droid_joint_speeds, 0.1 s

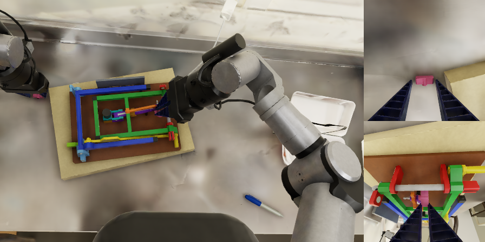R joints -68 -43 49 -74 -96 72 29, 433 -29 108, -4 50 -87, -99 -13 -4, 12. L joints -66 47 -50 -42 75 75 83, 498 331 15, 10 -5 -99, 1 -100 5, 45. Camera 142 10 878, 32 -13 -94, 1 -99 14

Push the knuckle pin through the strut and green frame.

[0.00, 0.00, 0.00, 0.00, 0.00, 0.00, 0.00, 1.00, 0.01, 0.02, 0.01, -0.01, 0.00, -0.01, -0.04, 1.00]
